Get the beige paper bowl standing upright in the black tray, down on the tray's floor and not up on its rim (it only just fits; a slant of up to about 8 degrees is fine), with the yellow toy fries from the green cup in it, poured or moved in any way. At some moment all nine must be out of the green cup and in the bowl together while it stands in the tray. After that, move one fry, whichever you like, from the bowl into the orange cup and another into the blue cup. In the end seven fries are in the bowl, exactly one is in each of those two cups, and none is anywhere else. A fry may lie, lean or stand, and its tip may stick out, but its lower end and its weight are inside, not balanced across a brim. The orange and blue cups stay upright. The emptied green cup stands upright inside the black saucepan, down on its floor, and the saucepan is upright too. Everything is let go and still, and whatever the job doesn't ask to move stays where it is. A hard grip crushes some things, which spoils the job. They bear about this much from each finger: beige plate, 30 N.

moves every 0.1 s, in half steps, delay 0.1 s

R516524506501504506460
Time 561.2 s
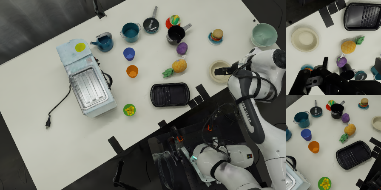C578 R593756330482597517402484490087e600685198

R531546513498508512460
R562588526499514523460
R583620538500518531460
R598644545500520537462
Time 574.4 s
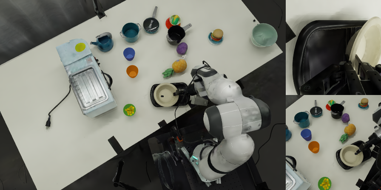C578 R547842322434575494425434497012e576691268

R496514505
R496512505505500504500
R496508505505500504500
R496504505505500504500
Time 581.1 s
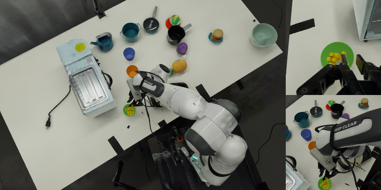C578 R475828303446574460462520590024e557694260

R486526504508500499500
R485524506508500499500
R485524506507500501500
R488522505507500501500
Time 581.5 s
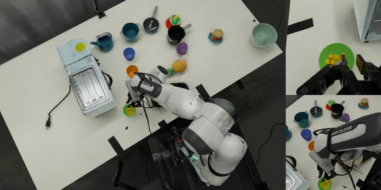C578 R473830303446574460462520590024e555695261

R489522504507500501500
R491522505508498499500
R491518505508498499500
R492514506508500499500
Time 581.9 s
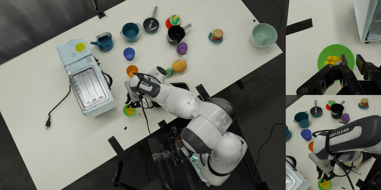C578 R472832302446574460462520590024e554696262

R495512506508500499500
R496512507508500499500
R498512509507500501475
R499510507507500501475
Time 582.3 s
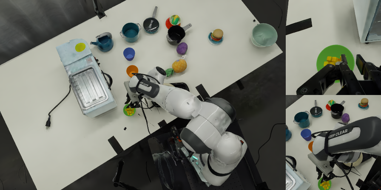C578 R472832302446575461462519590022e553696262

R499510504506500499477
R500506503503500500488
R502502501502500501495
R503502503
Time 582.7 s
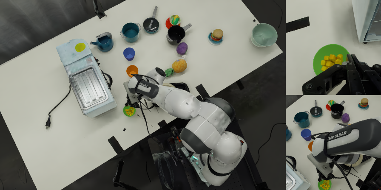C578 R471833303446575463462518591004e553696262

R503502503
R504502501
R504502501
R504502501
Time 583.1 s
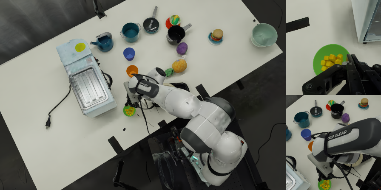C578 R471833303445575463462517591004e554696262

R504502501
R503502500
R503502500
R503502500
R503502500
R503502500
R503502500
R504502498
R504502498
R504502498
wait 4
R506482499
R508464499500500497496
R516428503501502493496
R522390505499502492496
R535372508500506487496
R546370507500510484496
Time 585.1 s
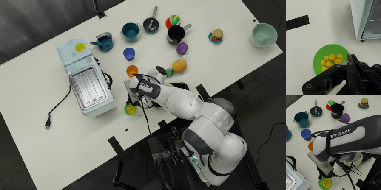C578 R473828306448578465462516591004e556694260

R575398508500512479496
R596428510499516473496
R615458515500518466496
R624476523500520463496
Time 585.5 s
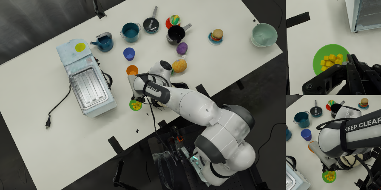C578 R484817310455584470469517594004e565687254

R627484528501522462496
R626488533504522461496
R627488536504524461496
R627486536506524461496
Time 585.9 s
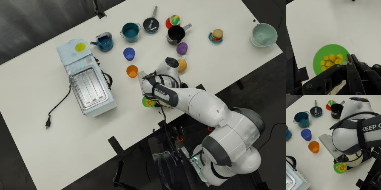C578 R503819316470592475481520596004e571685252

R625486537506524461496
R627486538506524461496
R627486538506524461496
R628488540506524461496
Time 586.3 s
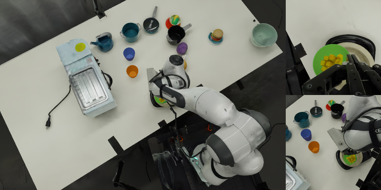C578 R523821323487597481494518598004e574684251

R628488540506524461496
R630488538506526461496
R611488533505522465496
R593486526503520471496
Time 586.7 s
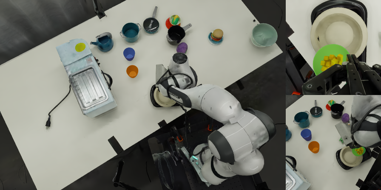C578 R542822330503599486506513599004e576684252

R559484513501514480496
R535484505499512486496
R518484500498508490496
R514484499498508490496
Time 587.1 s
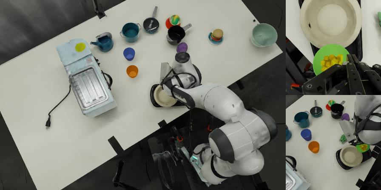C578 R549822333509599488511511599004e577684253

R514484499496506492496
R513482497496506492496
R509482502498506493496
R505484504
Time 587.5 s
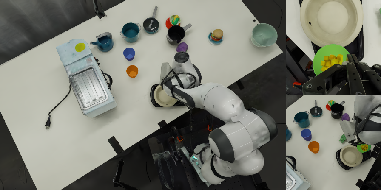C578 R551822332512598487514512598004e577684253

R500486503
R500492500
R497496497
R498498496
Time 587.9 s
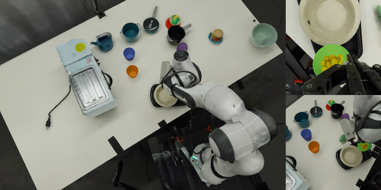C578 R551820333513598486515511598004e577684253

hold
hold
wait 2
R500506497499500492496
R497512497500500484496
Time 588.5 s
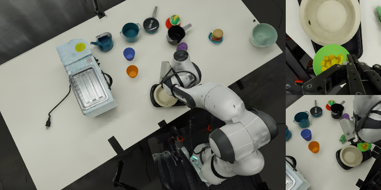C578 R551820333514598487515511598004e577684252

R488520498499500470496
R480530502499500457496
R475540508498500449496
R470548514499498445496
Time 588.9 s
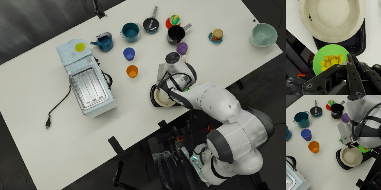C578 R551821330528595486517509598004e574685253

R470552517498498443496
R471552520497500445496
R475546521497500448496
R476542522497500451496
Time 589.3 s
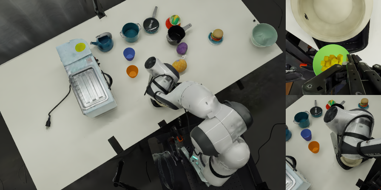C578 R549824329553584486518505598004e561691259

R481536520499500455496
R480532517498500459496
R483528514497500463496
R483526511495498465496e418578520
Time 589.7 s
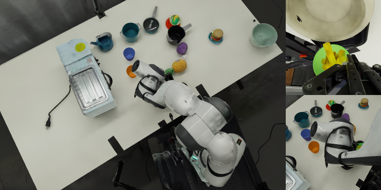C578 R547826331570570486520500598004e549700264

R483524511496498468496e422576515
R485524511496498471496
R484524510496500473496
R487524510496500473496
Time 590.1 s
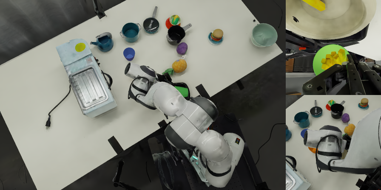C578 R546826331581556486519497598004e539708265

R489522509496500473496e437578507
R491520511496500473496e436580501
R489520507496500473496
R486520504493500474496
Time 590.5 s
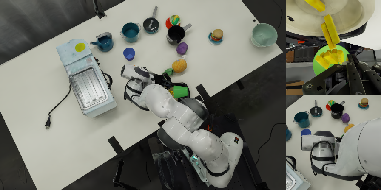C578 R546825332588546486519493598004e534714265

R486520501492500475496
R487520503492500475496
R489520504491500479496e454578498
R492520506491500482496e457572495
